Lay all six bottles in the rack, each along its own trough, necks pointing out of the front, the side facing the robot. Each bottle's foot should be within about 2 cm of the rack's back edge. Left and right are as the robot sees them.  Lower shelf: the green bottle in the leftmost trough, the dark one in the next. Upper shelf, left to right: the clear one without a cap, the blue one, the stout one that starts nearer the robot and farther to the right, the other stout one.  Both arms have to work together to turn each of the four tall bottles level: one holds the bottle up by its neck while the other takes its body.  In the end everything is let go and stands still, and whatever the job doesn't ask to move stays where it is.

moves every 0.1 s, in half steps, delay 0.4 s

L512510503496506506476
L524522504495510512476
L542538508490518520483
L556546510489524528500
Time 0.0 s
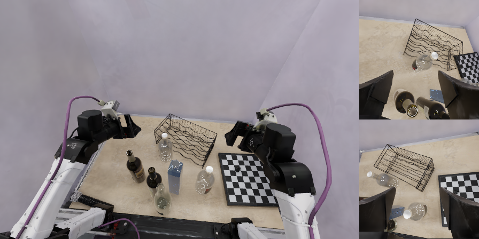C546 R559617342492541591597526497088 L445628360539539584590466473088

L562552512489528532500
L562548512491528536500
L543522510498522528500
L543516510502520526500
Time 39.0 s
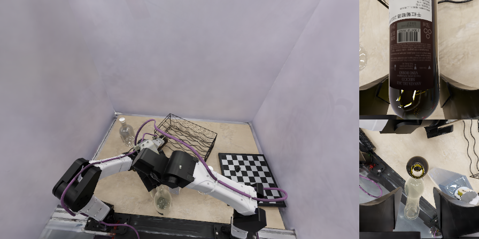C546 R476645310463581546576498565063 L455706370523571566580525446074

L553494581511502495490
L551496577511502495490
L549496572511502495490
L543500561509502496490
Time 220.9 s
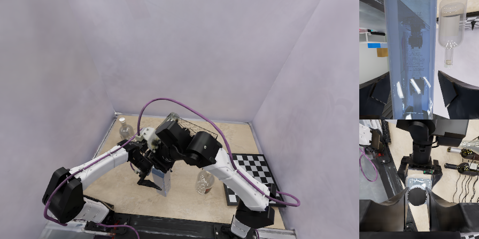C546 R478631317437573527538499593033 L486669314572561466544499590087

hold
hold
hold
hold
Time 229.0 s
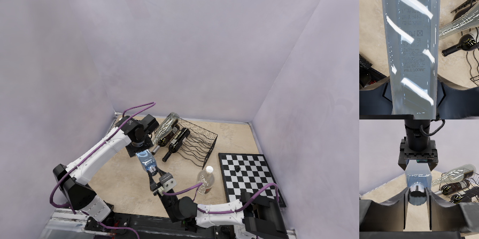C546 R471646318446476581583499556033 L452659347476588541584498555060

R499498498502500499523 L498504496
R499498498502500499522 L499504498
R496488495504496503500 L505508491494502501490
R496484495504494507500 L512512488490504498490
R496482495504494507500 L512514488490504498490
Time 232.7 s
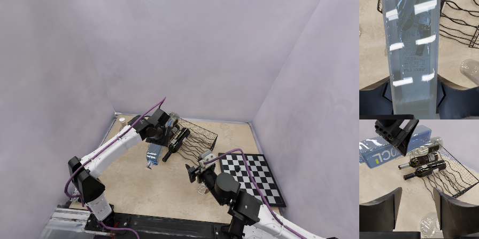C546 R515644327449515585585490552063 L477660362517585551596497473060

R577520449465502488500 L554506583517528485490
R575526439463502487500 L554508587517526485490
R561528443468502489500 L549498578517522485490
R555540440465502488500 L551500582515516486490
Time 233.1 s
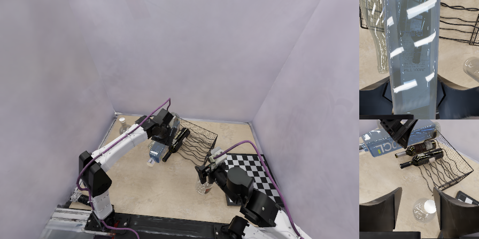C546 R526644324451528583585492553063 L483667368523585547591497459060

R552550437463502487500 L553502581512510488490
R545556447463502489500 L551502577511506486490
R538556459468504489500 L541508567511504486490
R514548482479500493500 L524500544509504487490
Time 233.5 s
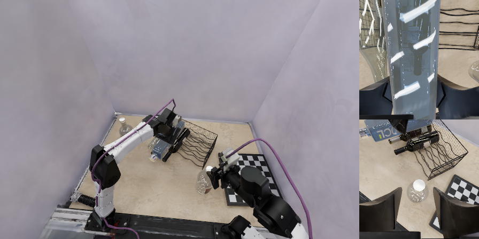C546 R537645319456539580586494550063 L486674375526586544587498451060

R497540499486498494500 L518480533511504486490
R491538513491498495500 L518466533514504484490
R489530519496500495500 L520462532514504484490
R489520523 L519462531514504484490
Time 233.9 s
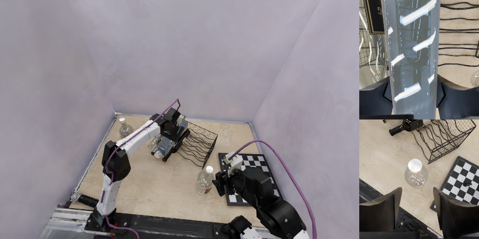C546 R543653313460555573588499548063 L492681383527587542586498449060

R489508523 L519462531514502484490
R492504524 L519466529515502486490
R492506524 L514472524513502489490
R494508523 L512478514509502491490
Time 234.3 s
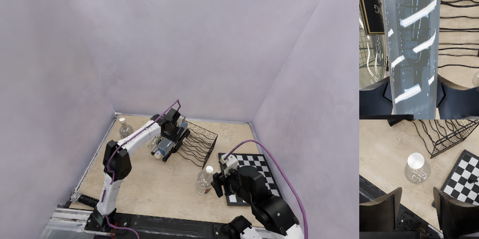C546 R542659314460561569587501550063 L492682383527587541586498448060

R493508521 L508482507506500495490
R494504516 L504488503
R497500512 L499490498
R500498509 L498492496
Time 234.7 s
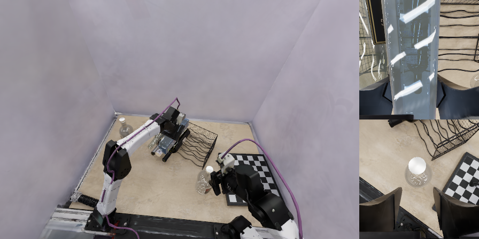C546 R541661316459560569586501551063 L493680387531584545585496447060

R504498507 L498492496
R504500507 L498492496
R504500507 L498492496
R504500507 L498492496
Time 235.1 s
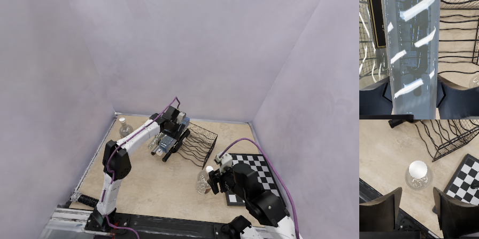C546 R540662317459560568586501551063 L494679388533583546585496447060

R503500505 L496494497
R502500504 L496494497
L496494497
L498498496
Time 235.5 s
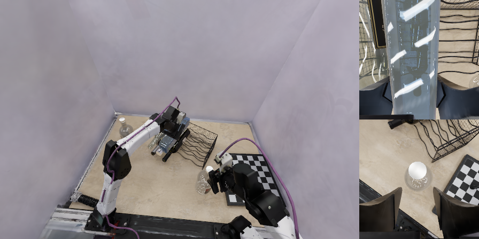C546 R540662317459560569586500551063 L494679388533583546585496447060

L498502496
L498506496
L498508496
L499508498
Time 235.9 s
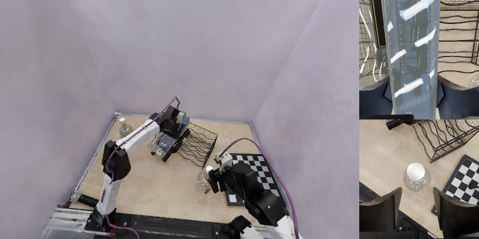C546 R540662318460559570587499550063 L494678388533582547585496447060

R493514512 L501514502499500503490
R484524526 L503522505500500504490
R474536537 L505530511502502508490
R472534543 L507536514503502510490
R477518536 L507538514502502508490
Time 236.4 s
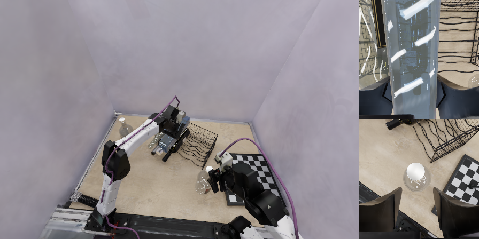C546 R540662318460559570587499550063 L494677388534582547585495447060

R481506534508500503500 L509542513502502508490
R484500530508500503500 L511548513501502506490
R485502528508500503500 L510554511499504507490
R488502521505500502500 L510556506499504507490
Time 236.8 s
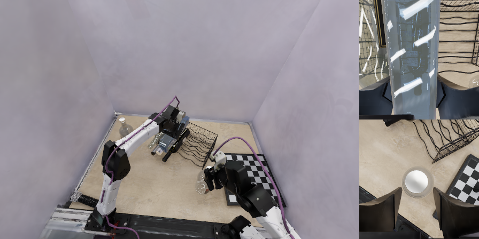C546 R537669322461563567587500550063 L494677388532582548585497448060

R490504516 L508562503497504508490
R490502516 L508564503495504509490
R491502513 L508558503497504508490
R494500510 L507556505497504508490
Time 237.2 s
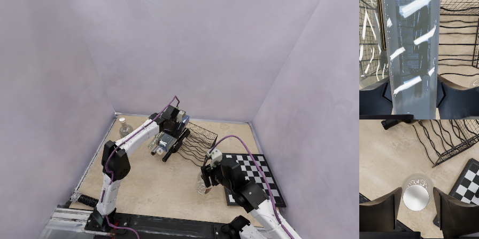C546 R534671327461562568587499550063 L494677389533580550586497448060

R498498505 L507560505497504508490
R499494503 L506560504497504508490
R501496502 L506560504497504508490
L505556502497504508490
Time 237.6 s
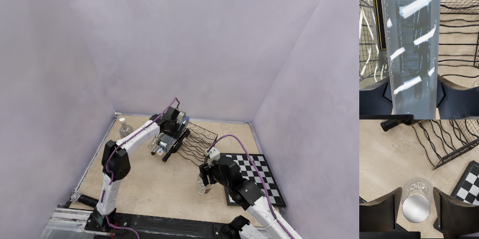C546 R533673329461562568586499550063 L494679389532580550586497448060

L505550502497504508490
L505546502497504508490
L505544502497504508490
L505546502497504508490
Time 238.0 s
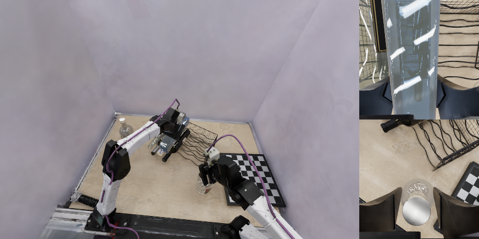C546 R533673329461561569586499550063 L494681390532580550586497448060

L504544500495504507490
L502542499495502507490
L499530498495502504490
L499512498
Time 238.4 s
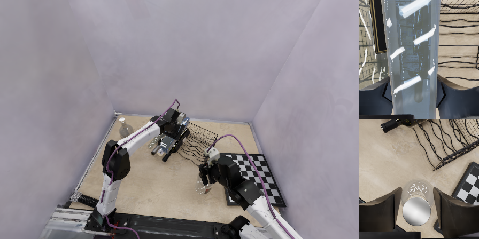C546 R533673329461561569586499550063 L495682390532580550585498448060

L500496500
L497496499
L497496499
L497496499
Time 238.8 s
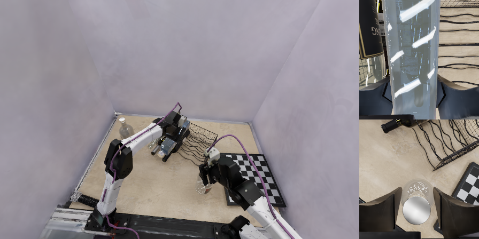C546 R533672329460561569586499550063 L495688390531582548585500447060

L497496499
L497496499
L497496499
L497496499
L499496498
L499496498
R502498499493500495500 L499496498500500500514
R504498498484500490500 L499496498500500500513
R504498498485500492460 L499496498500500500512
R504490498490500494460 L497498495
R504494494494500496460 L495500494
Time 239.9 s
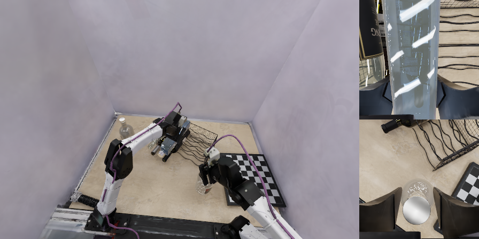C546 R533672329460561569586499550063 L495688390531582548585500447060

R505490491496500497470 L495500494
R505490491496500497471 L495500494
R505490491496500497471 L496502493
R505490493 L496504493
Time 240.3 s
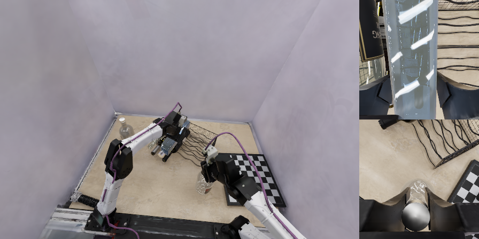C546 R532673330462565566587499550030 L496687391531581549584500447072

R503490496 L497506495
R501490502 L496494497
R498490505 L500484500
R497490508 L501462502
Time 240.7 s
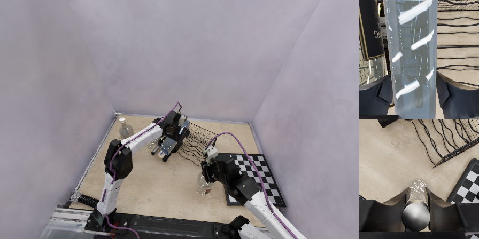C546 R533673329463567565587499550029 L496686390532581549584500447072

R495490509 L505438506
R495490509 L506420508
R495490509 L503420501
R497478508 L492428493
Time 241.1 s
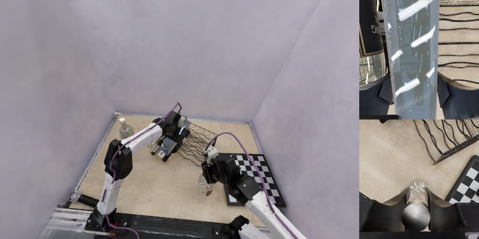C546 R534673328464568563587499550029 L495687389530583547584500446072

R497466508 L484438486493498504500
R496438506505500502490 L472452480492498506500
R494412510509498505490 L464466476490500507500
R491392513512498507490 L444484481488496508492
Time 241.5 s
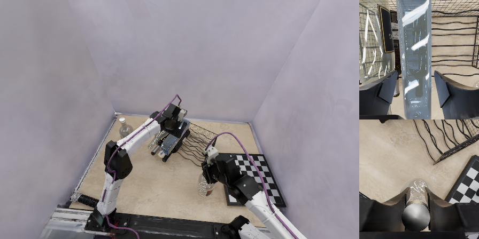C546 R534673328464569563587499550029 L495672390533580551585500447072

R491384518515500508490 L425478488492492506492
R489406514512498507490 L429464497498492501494
R503424512512498501490 L425454497502490499500
R518438509512496497490 L424462495501490497500
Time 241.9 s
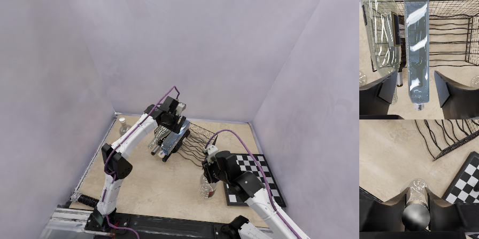C546 R534669327466572560587499550029 L492661387532580551585500447071

R526440507513494491490 L422480496497490499500
R532438511517492489490 L415492499497486499500
R530438512521490488490 L412494503500486500500
R531440514521490488490 L413494505502484499500
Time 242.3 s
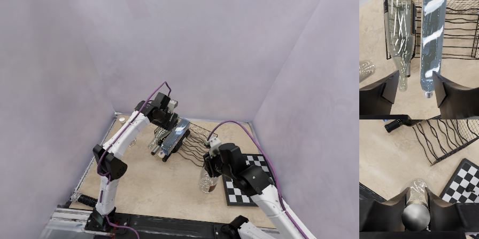C546 R534656328465570562587498550029 L481655386528581552588500452064

R522454514518490491490 L444490509503490496500
R518458514518490491490 L447490515506490495500
R516460514518488491490 L444496516506488495500
R520458513520488490490 L427500514506486495500
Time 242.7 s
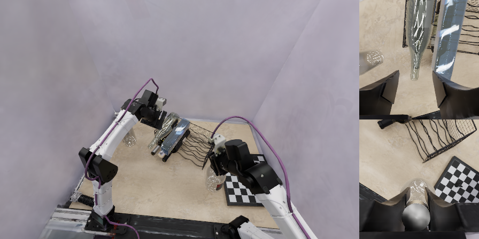C546 R540651328470571563586491550029 L466652385523581553592500460064

R512458516520490495490 L442496517507488496500
R503464516519492497490 L440492518509488496500
R494468516518492500490 L442496517511488495500
R492468515517492503490 L426506516509484496500
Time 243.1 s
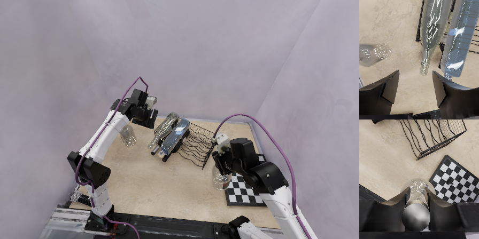C546 R545648327473572564584485552029 L455650384519581556594500467064

R492468515518494505490 L440506518507488496500
R493468517518494505490 L440500523510488497500
R492468515518496505490 L441504525512488497500
R493468517516496506490 L430512521510486497500
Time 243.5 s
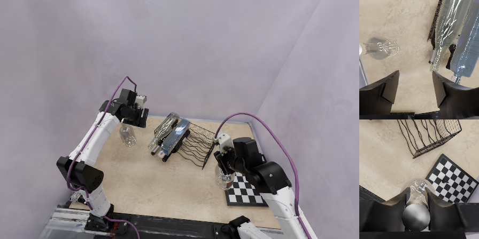C546 R547647327475573564583481553029 L443649384515579559597500475064

R494472516515498504490 L418516523512482497500
R495478513511500504490 L416512528514482497500
R497490508507500501490 L434512530514488497500
R499498503 L442518537513490498500
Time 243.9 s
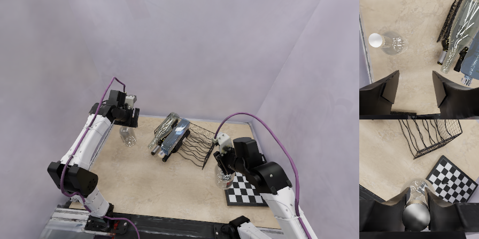C546 R547647328473572565581481555029 L432649384510578562599500484064

L450526542512492497500
R503502501 L464524540510494497500
R503504501 L480530545508498498500
R503504501 L496528551508502498500
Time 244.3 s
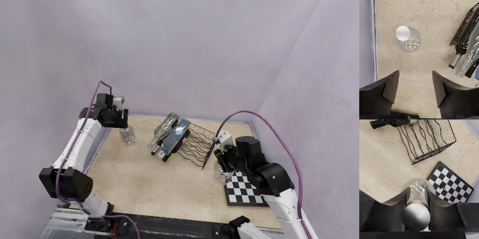C546 R546643329471567568581479554029 L418651384503575566600500496064

R502504499 L502532555506504499500
R502504499 L503538552
R503504501 L501544548
R502504499 L502548546
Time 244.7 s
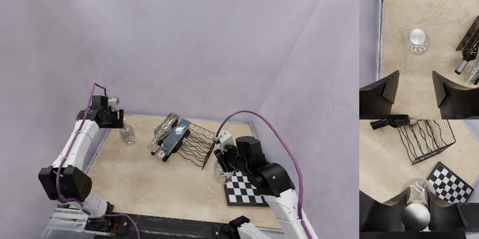C546 R546643329471567569581479554029 L412654386500573568600499500064

R502504499 L502546541
R500504500 L504544540
L503546538
R500504500 L503546538
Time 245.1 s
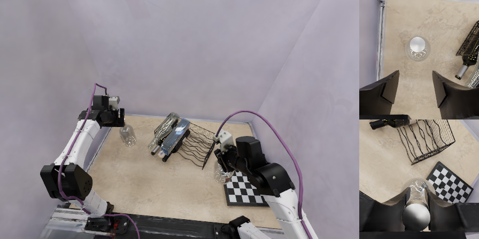C546 R546643330472567569581479554029 L412655390500571570600499500064

L503542534
L503538530
L504534527
L503532525
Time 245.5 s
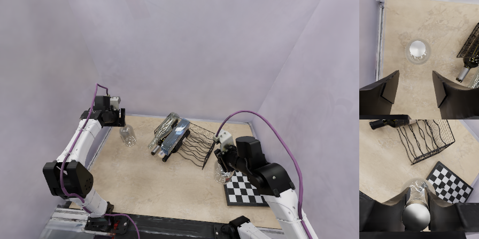C546 R546643330472567569581478554029 L412656392500571570600499500064

L505534524
L502534523
L503530521
L502520513
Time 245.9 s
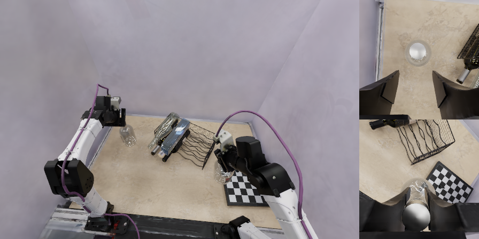C546 R546643330472567569581478554029 L412658393500571571600499500064

L503506505
L503496501
L502494499
L499494498
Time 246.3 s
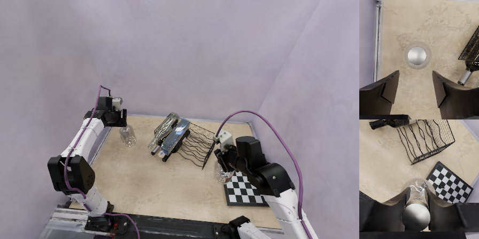C546 R546643330472567569581478554029 L412661395501572569600499499064

L498494496
L498494496
L501494497
L501496497
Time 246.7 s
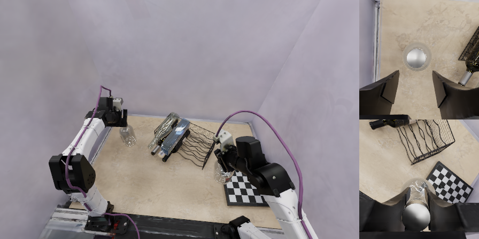C546 R546643330472567569581478554029 L412663396502572569600499499064

L501496497
L499496498
L498496496
L499496498
L501510511
L502522523
L502536537
L501546544
L500552545
L500550540
L501538535
L502530530
L501528529
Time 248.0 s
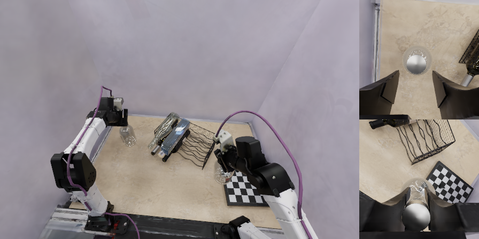C546 R546643330472567569581478554029 L412665399502571570600499499064

L502526526
L502528526
L502530526
L502528526
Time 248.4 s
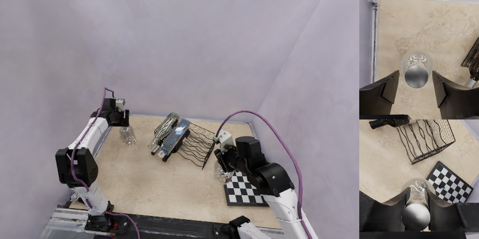C546 R546643330472567569581478554029 L412669402502572569600499499064

L502522523
L503518519
L503512516
L503510516
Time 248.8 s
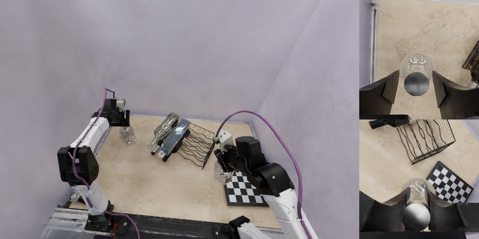C546 R546643330472567569581479554029 L412671404502572569600499499064

L503510514
L503510514
L502510513
L501504511
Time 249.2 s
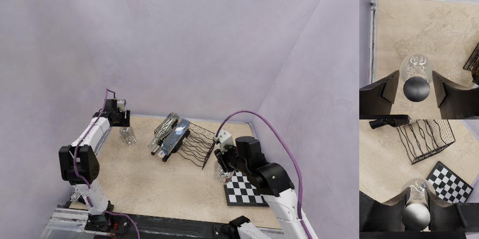C546 R546643330472567569581479554029 L412672405502572569600499499064

L499496507
L498490505
L498488505
L499488503
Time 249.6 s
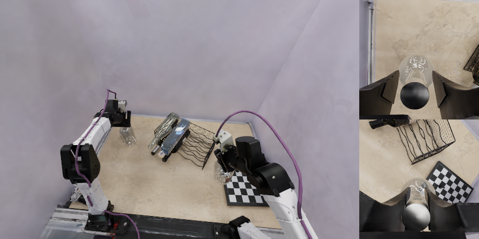C546 R546643330472567569581479554029 L413675406502573568600499498064

L499490503
L498494501
hold
hold
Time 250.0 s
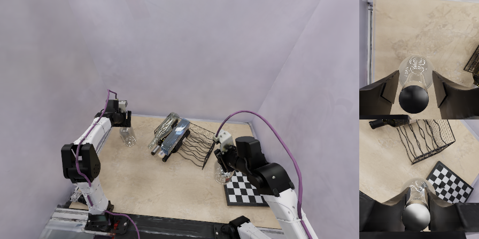C546 R546643330472567569581479554029 L413675407502573569600499498064

hold
hold
L499500498499500498460
L501500497499500498460
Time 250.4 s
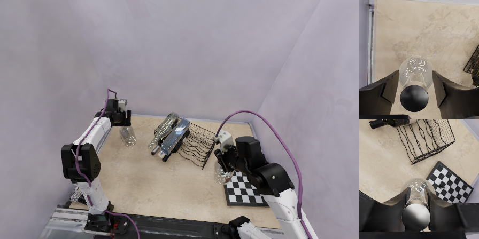C546 R546643330472567569581479554029 L413674407502572569600499498064

L499500498499500498460
L498502496497500499470
L498502496497500499470
L500502496497500499470
L500502496
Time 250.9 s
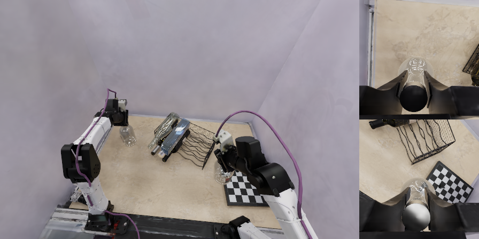C546 R546643330472567569581478554029 L413673408502572570600498498031

L501502497
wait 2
L499492498
L498480496
L499454498
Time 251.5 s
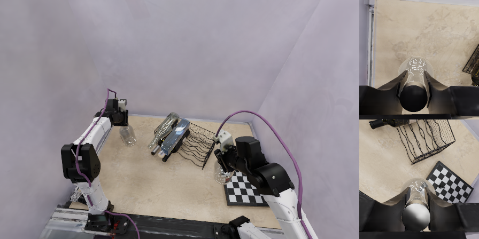C546 R546643330472567569581479554029 L413673407502572570600498499030

L500428500
L501392506507500501490
L500358513516500501490
L509334518527506505490
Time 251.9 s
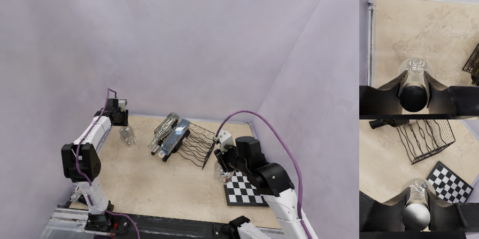C546 R546643330472567569581479554029 L413673407502574568600498499030

L508356521529506506490
L515370513529512510490
L529388504527520518490
L543386501528528524490
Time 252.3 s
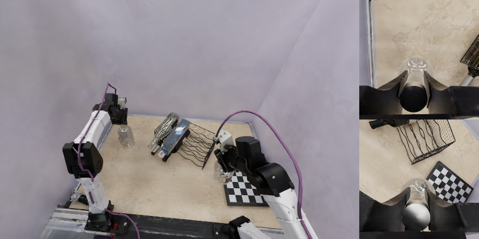C546 R546643330472567569581479554029 L413667404502580560600498499030

L553376503535536530490
L556368506543540533490
L557368508546542535490
L555364502550542538490
